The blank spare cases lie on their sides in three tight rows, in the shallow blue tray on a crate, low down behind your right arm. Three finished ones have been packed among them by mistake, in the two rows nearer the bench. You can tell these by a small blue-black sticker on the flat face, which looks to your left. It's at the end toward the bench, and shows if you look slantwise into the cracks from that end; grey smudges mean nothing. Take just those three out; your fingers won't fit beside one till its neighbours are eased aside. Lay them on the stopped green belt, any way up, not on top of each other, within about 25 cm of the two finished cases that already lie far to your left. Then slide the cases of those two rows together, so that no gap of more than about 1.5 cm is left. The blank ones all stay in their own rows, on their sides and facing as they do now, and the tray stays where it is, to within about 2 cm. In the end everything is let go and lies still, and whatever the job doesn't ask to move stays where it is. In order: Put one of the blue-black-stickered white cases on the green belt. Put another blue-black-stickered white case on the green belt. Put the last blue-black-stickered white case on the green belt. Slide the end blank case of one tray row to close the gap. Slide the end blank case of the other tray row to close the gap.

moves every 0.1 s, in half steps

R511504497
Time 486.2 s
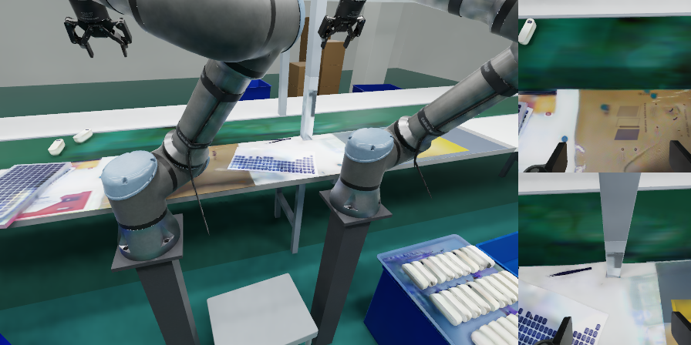C533 R566528495488588546597500525088 L387529452487589545597502524087

R524508496498500499500
R559518488494500498500
R589528484492500498500
R633542475488500497500
R665554469485500496500
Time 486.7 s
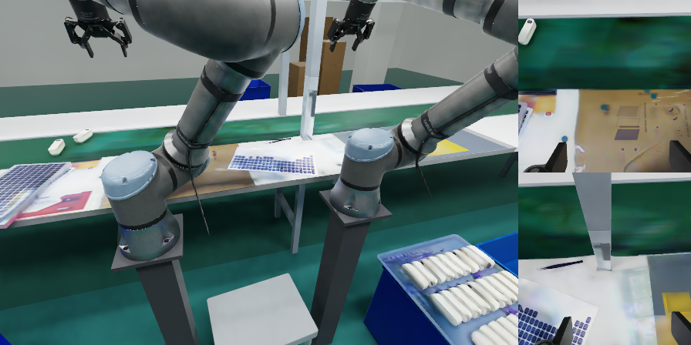C533 R576530493489590543597500525088 L387529452487589545597502524087

R691566463483500495500
R707572459481500495500
R715578451478502496500
R719582445478502496500
R719588437476502496500
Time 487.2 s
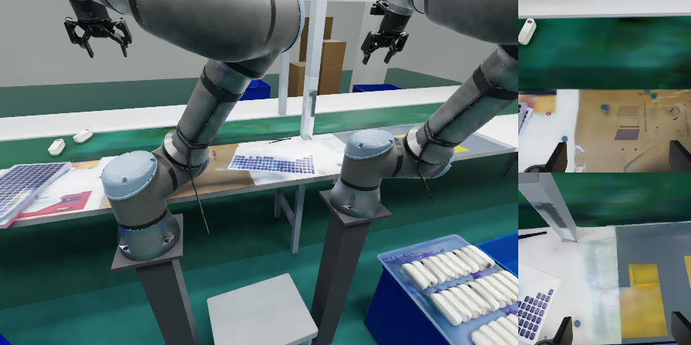C533 R607541487492594534597500524088 L387529452487589545597502524087

R716590430476502496500
R712594423476500496500
R708598416476500496500
R700602405478500496500
R694606396481500495500
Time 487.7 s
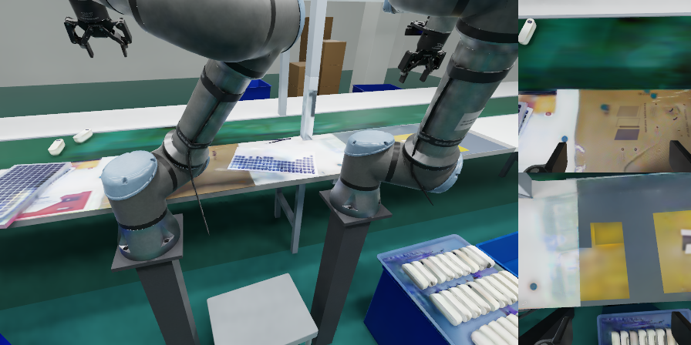C533 R638555476495597522597500524088 L387529452487589545597502524087

R684612387485498496500
R679616377485498496500
R665624365485498496500
R655628358485498496500
R643634349484498498500
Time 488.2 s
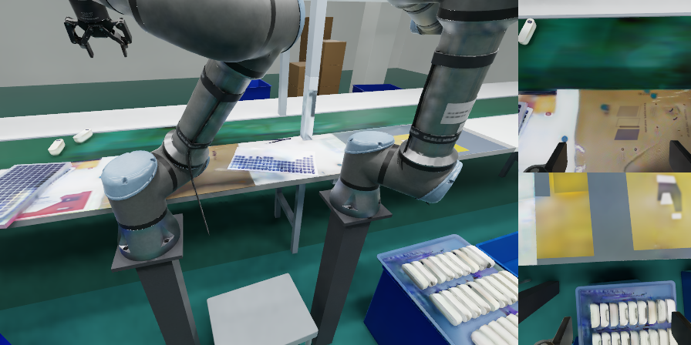C533 R665572458497599514597499524088 L387529452487589545597502524087

R631638344484498498500
R622646342484498498500
R613652343485498496500
R604662347485498496500
R598672354485498496500
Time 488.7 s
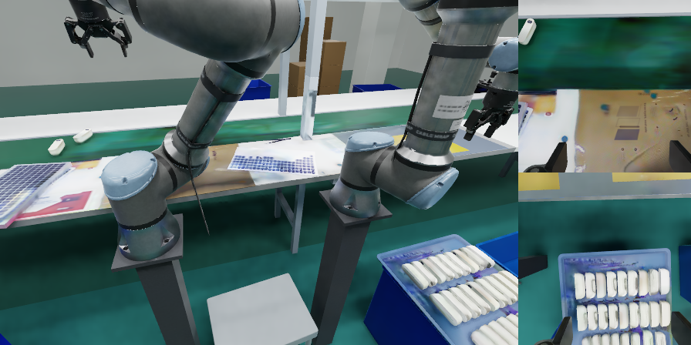C533 R683594435499600506597500525088 L387529452487589545597502524087

R590682362486498498500
R583692371488498499500
R574702381492498500500
R565710391
R557718401
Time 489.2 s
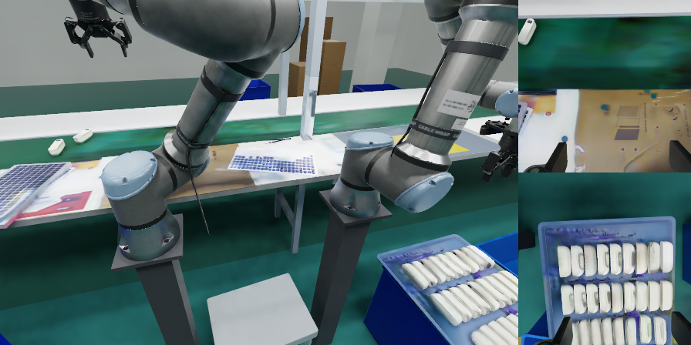C533 R696623416500600500596500526088 L387529452487589545597502524087

R550724412
R541728422
R535730430
R525712443
R521692452
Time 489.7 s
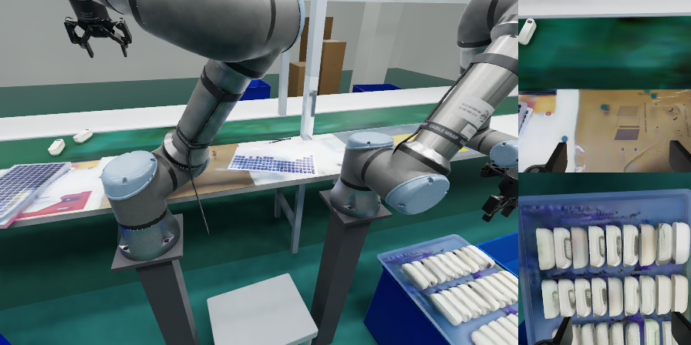C533 R703656405500600500596500526088 L387529452487589545597502524087

R515652465
R511616474
R506576483
R503546488
R502526494
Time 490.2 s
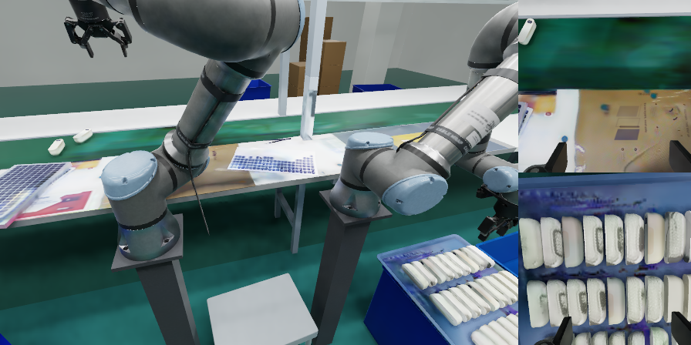C533 R704672401500600500596500526088 L387529452487589545597502524087

R501514496
R501506498
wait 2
R499496502
R499496502
R499496502
R499496502
R501496502
R502496501
R502496501
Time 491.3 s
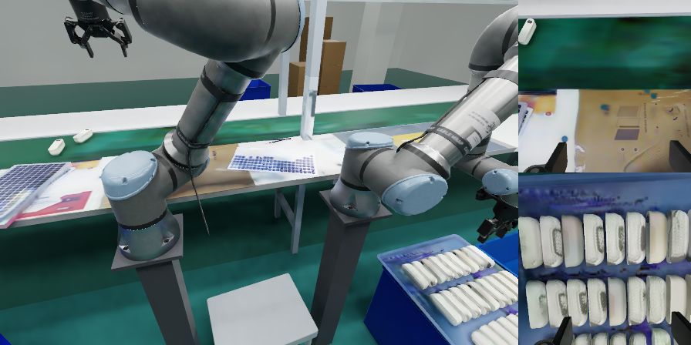C533 R704674401499600500596501526088 L387529452487589545597502524087

hold
hold
hold
hold
hold
R504510507500500500460
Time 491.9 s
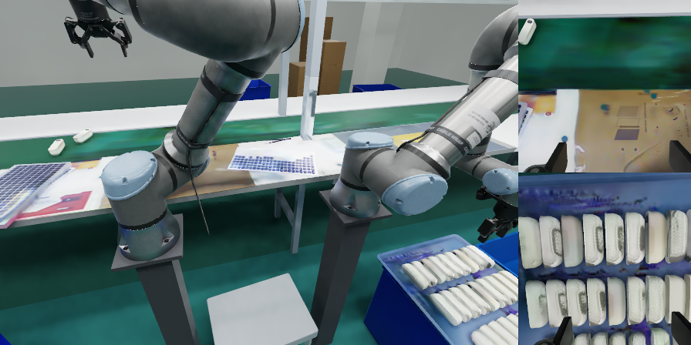C533 R705673401500600500596501526088 L387529452487589545597502524087

R511520515500500500460
R526550536500500500460
R539580556
R557618581500500500460
R570646603500500500474
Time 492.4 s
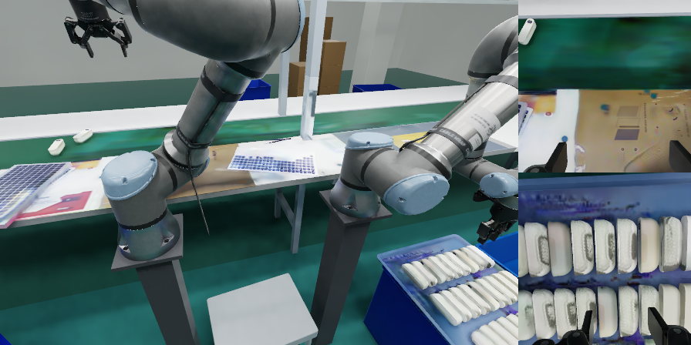C533 R709681407500600500596500527050 L387529452487589545597502524087

R578672613500500500489
R579688618500500500494
R565688600
R550684579
R530652551
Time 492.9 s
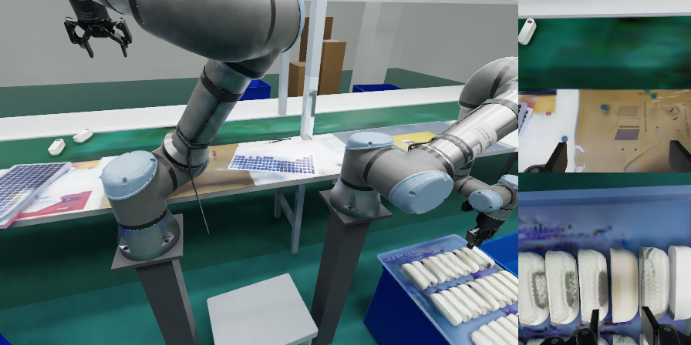C533 R721706423501600500596499527041 L387529452487589545597502524087

R515624529
R506584516
R500554506
R497532503
R496520501
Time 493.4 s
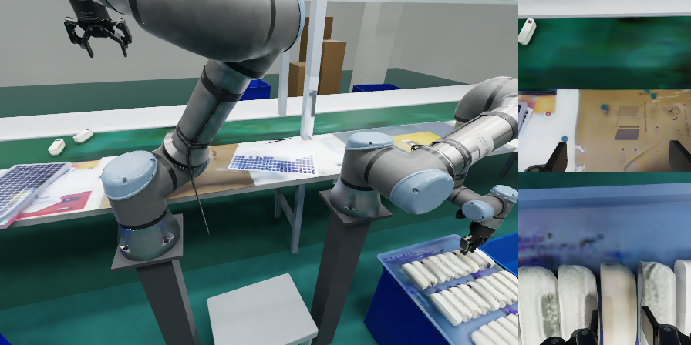C533 R723718425501600500596499527041 L387529452487589545597502524087

R496512499
R496508499
R496506499
hold
hold
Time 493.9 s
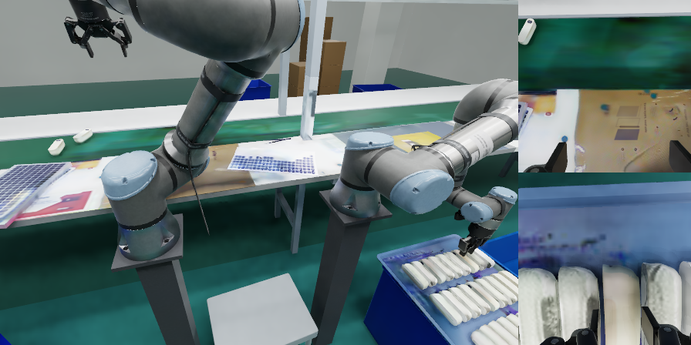C533 R722720425500600500596500527041 L387529452487589545597502524087

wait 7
R502496501
R504496501
R504496501
R504496501
R504496501
hold
hold
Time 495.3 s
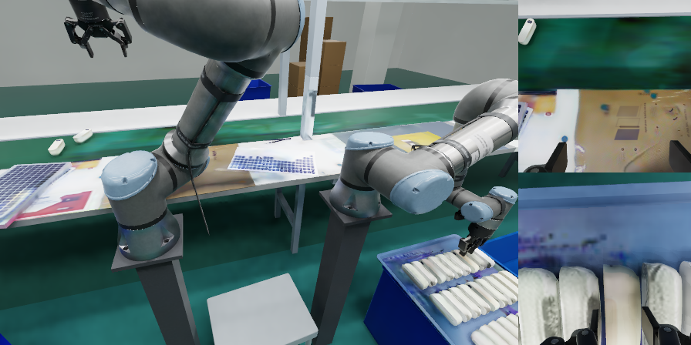C533 R722719425500600500596500527041 L387529452487589545597502524087

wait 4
R501508498
R501514498
R499518498
R497524497
R493526496
R493524496
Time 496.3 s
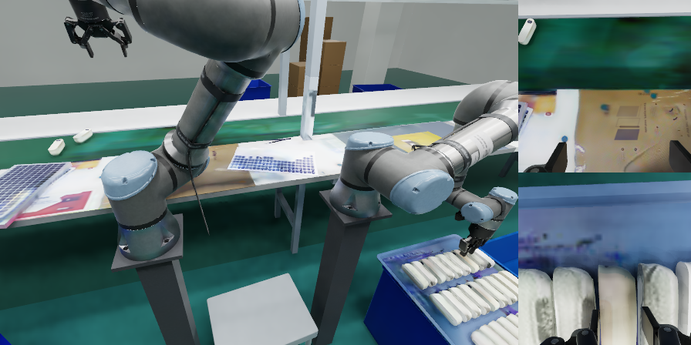C533 R723720426501600500596499527041 L387529452487589545597502524087

R493522496
R493520496
R493518496
R493518496
R493518496
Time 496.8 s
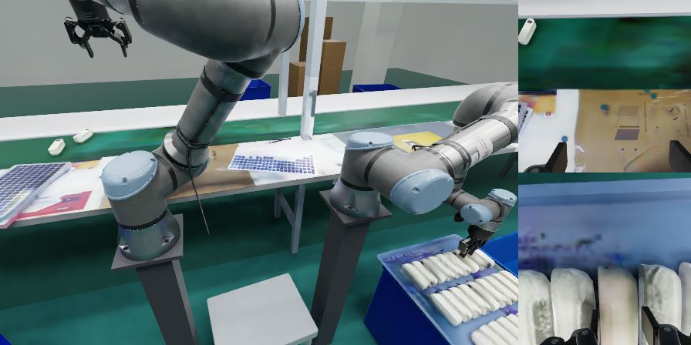C533 R723722426501600500596499527041 L387529452487589545597502524087

R492518498
R492518498
R492518498
R492518498
R494516498
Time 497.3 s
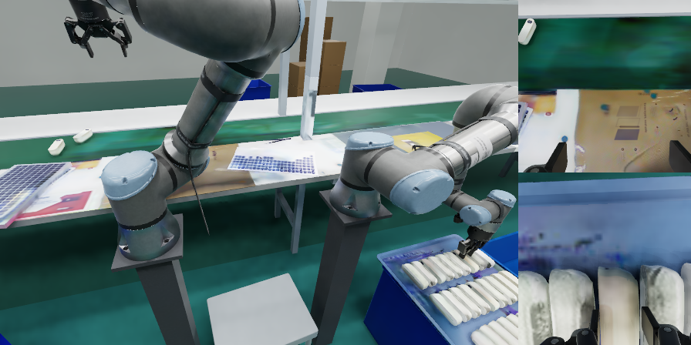C533 R723723426501600500596499527041 L387529452487589545597502524087

R494516498
R496516499
R497516497
R500500500500500500500
R500500500
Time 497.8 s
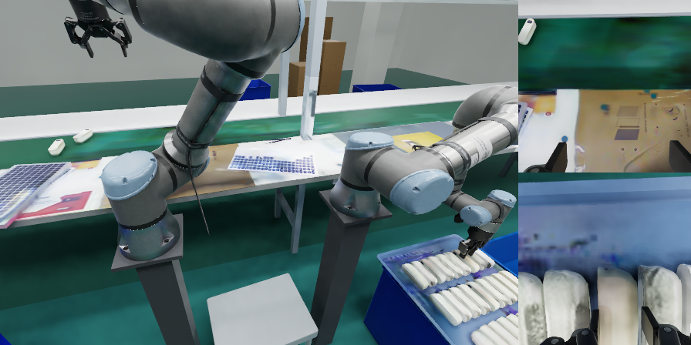C533 R724723426501600500596499527041 L387529452487589545597502524087

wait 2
R498496499
R498490499499502504500
R493490496
R487490495
R489496495
R489502495
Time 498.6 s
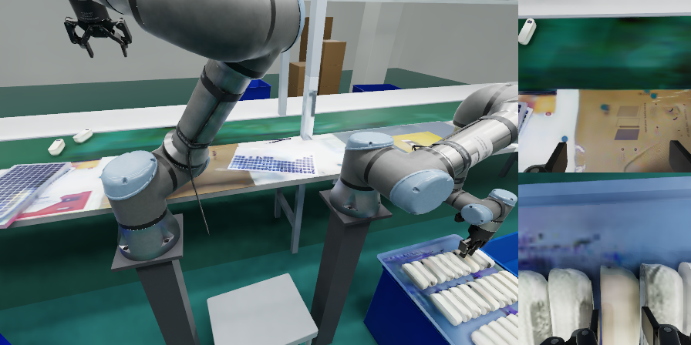C533 R723722426500600500597500526041 L387529452487589545597502524087

R493506496
R494508498
R496510499
R494510498
R494512498
R494516498
R492518498
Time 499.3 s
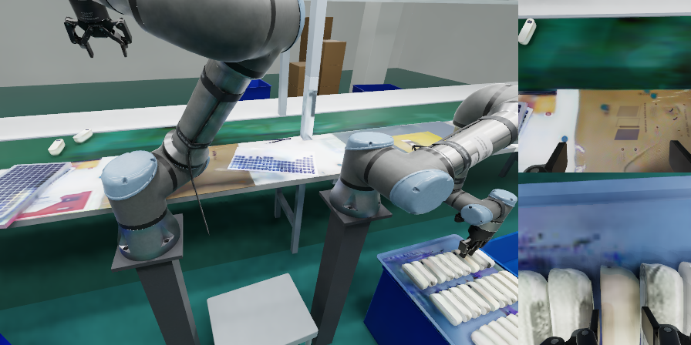C533 R724723426500600500597500526041 L387529452487589545597502524087

R492518498
R486516496
R479512494
R475510493
R467510491
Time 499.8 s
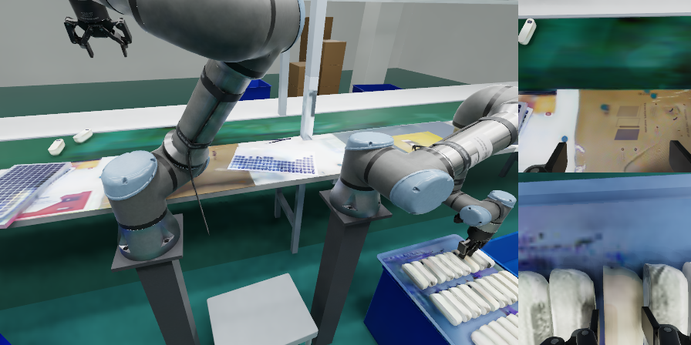C533 R723724425500600500597500526041 L387529452487589545597502524087

R473510493
R479508494
R490506497
R500506500
R506508502
